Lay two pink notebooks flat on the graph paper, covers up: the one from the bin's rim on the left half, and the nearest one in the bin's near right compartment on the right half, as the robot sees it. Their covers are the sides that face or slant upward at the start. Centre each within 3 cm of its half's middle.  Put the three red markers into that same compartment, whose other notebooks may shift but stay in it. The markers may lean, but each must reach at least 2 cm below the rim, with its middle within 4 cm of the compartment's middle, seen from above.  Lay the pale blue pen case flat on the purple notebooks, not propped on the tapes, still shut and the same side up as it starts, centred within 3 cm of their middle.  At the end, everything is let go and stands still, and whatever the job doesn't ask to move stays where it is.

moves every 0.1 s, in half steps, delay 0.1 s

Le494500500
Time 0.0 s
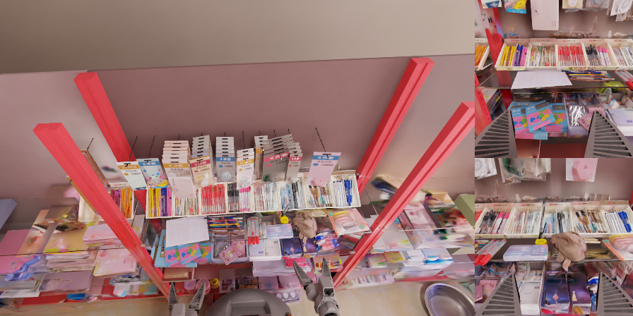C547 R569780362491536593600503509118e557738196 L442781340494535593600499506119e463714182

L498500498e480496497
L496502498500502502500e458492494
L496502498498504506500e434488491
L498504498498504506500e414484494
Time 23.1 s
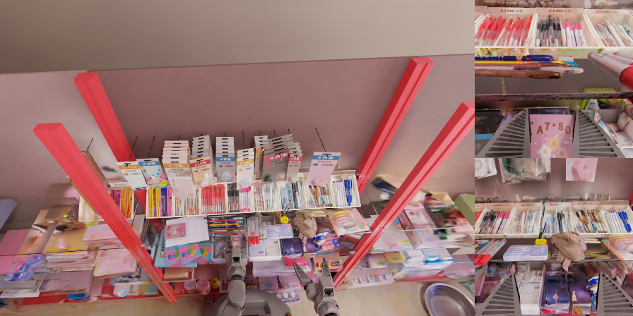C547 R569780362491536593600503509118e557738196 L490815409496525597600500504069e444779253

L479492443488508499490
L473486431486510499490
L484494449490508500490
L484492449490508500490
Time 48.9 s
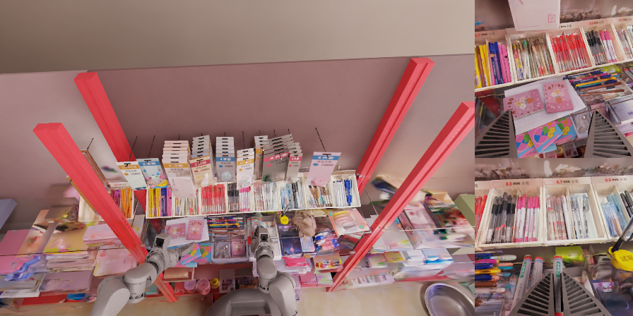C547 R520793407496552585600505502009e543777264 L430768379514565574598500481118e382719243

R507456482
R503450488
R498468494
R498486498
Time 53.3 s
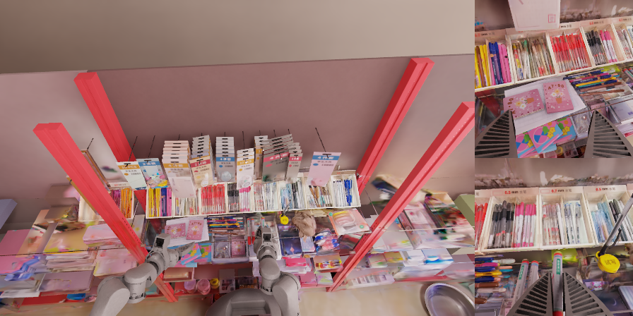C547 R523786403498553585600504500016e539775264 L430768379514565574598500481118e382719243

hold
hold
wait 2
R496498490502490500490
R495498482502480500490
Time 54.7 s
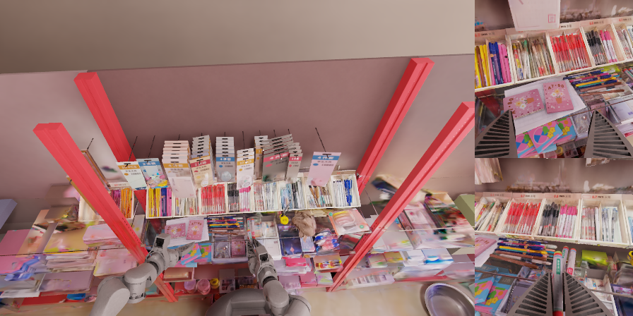C547 R507783385473546585596504528016e563778249 L430768379514565574598500481118e382719243

R470514456508492502490
R461520444508490502490
R476544459508494500490
R487566473510498500490
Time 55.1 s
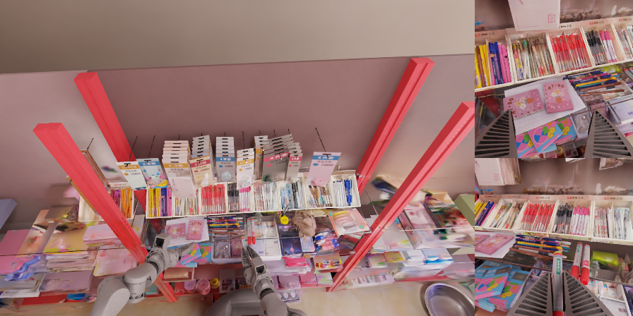C547 R500786376467540585594505534016e574776241 L430768379514565574598500481118e382719243

R493576480510500500490
R497578488508500502490
R498578498508502502490
R500578502510504502490
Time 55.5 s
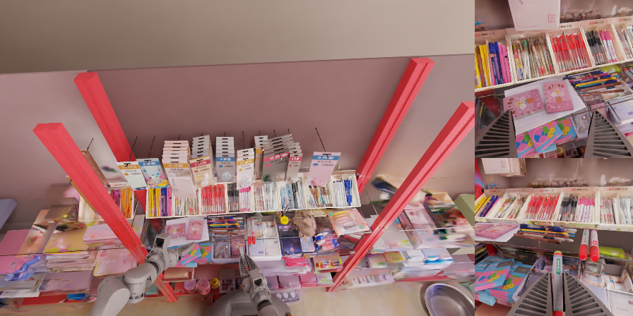C547 R498800374467535588594504534015e583772236 L430768379514565574598500481118e382719243

R500548500506502500490
R495540516506504500490
R488544533510506502490
R486554545510508502490
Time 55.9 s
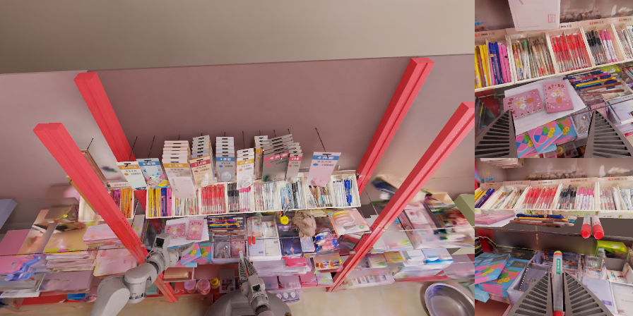C547 R497811375469531590595504532015e582772236 L430768379514565574598500481118e382719243

R481538557510510502490e434522531
R477522567510512502490e426522538
R474514573508512502490
R484504547506506502490
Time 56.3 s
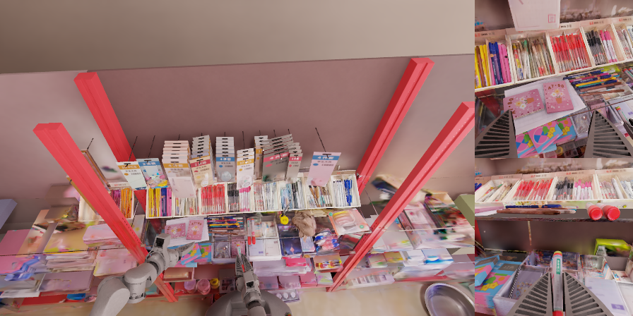C547 R493820386475526593597504525015e570777243 L430768379514565574598500481118e382719243

R484498549506506500490
R481504559508508500490
R474502573508510502490
R482498549506508500490
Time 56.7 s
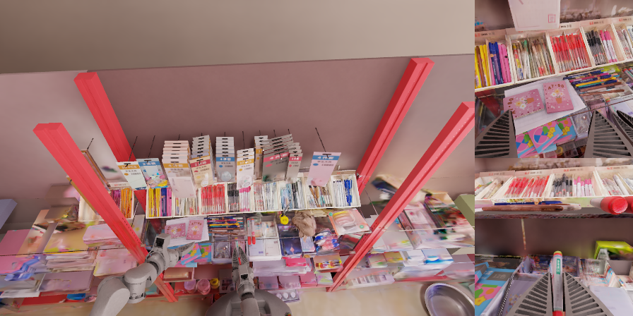C547 R490823396480523595598503520015e560779251 L430768379514565574598500481118e382719243

R482498549506508500490
R479508559506508500490
R475508569508508500490
R483526553508506500490e431484559
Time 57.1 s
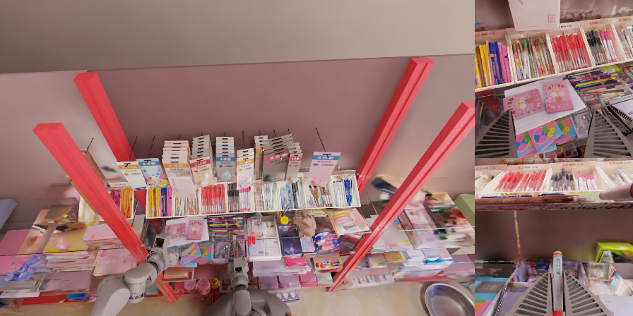C547 R486826406485521597599503515015e550778261 L430768379514565574598500481118e382719243

R490548534506504500490e437480557
R497538516
R498526510
R500534506
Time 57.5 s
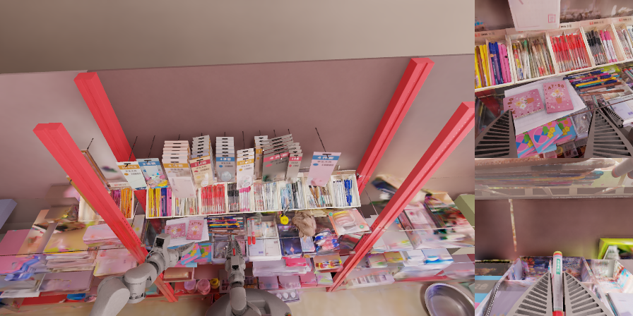C547 R484834412487518598599502512015e540775271 L430768379514565574598500481118e382719243

R502532504
R500516504
R498504502500500502514
R498500502500500502511
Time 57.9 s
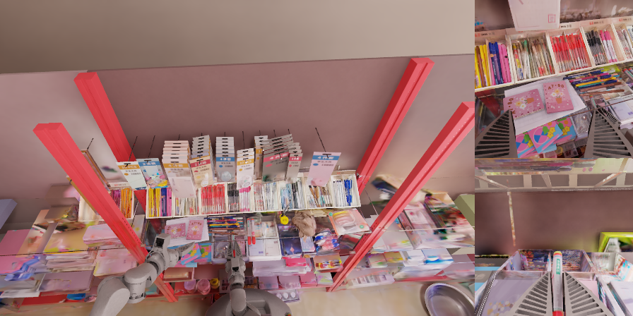C547 R485839412488518598599503512016e535773275 L430768379514565574598500481118e382719243

R500480490500500502509
R503464478
R505460470
R506466468e540516454
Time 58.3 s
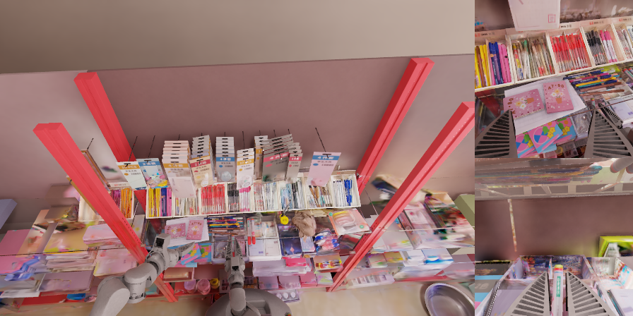C547 R484834411488518598599504512024e539775271 L430768379514565574598500481118e382719243

R503482478
R504500490
R504506496
R502504496
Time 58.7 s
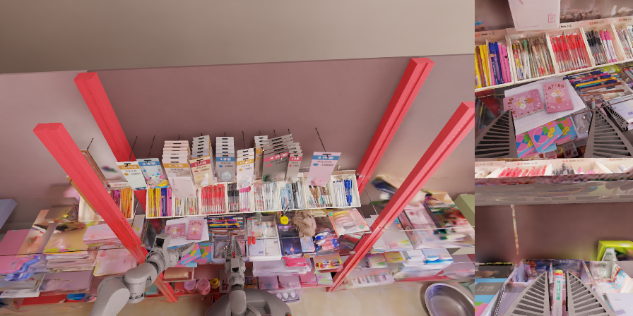C547 R485830408487518598599504512024e544777266 L430768379514565574598500481118e382719243

R502504496
R502504496
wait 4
R511490477498496500500
R522482455496494498500
R531482437494492498500
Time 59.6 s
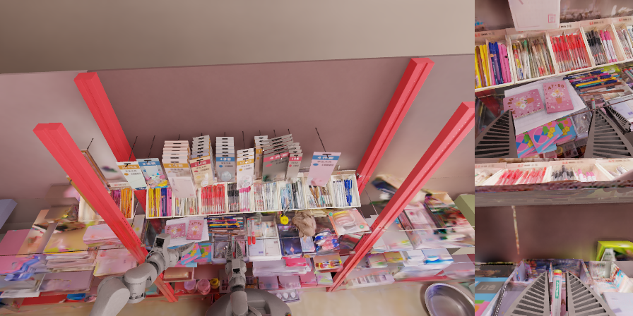C547 R486828405486518597599504514024e547778262 L430768379514565574598500481118e382719243

R531482431492490498500
R533482432492490498500
R537480434492492498500
R541478438492492498500e559484431
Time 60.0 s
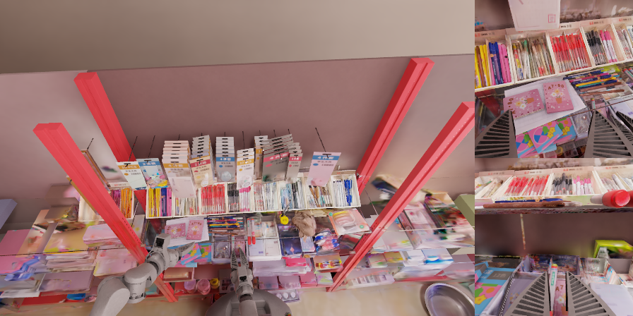C547 R491823392480523595598503520024e561778248 L430768379514565574598500481118e382719243

R539476438492492498500e557478433
R547458436490492498500
R555440437488492495500
R556422453486496495500
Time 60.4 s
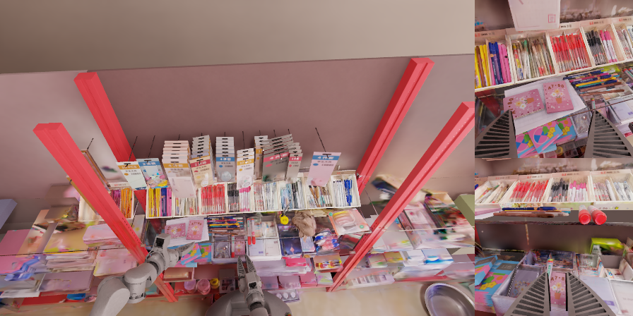C547 R499816380475529592597504525024e573774236 L430768379514565574598500481118e382719243

R554414469486498495500
R550402494486502495500
R548400510486506495500e458510506
R536402542488510497500e406530543
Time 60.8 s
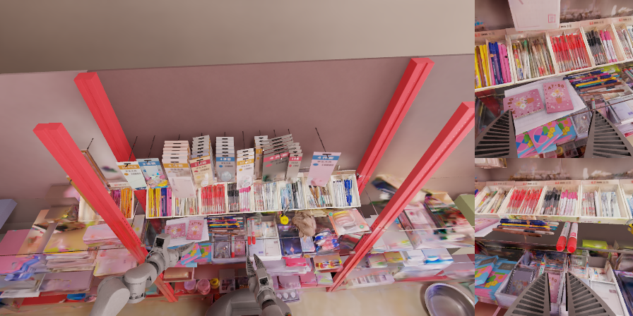C547 R508799375475540588597503526024e577771232 L430768379514565574598500481118e382719243

R525406563488512499500
R517420567492512500500
R511432561496510502500
R506462536500506502500
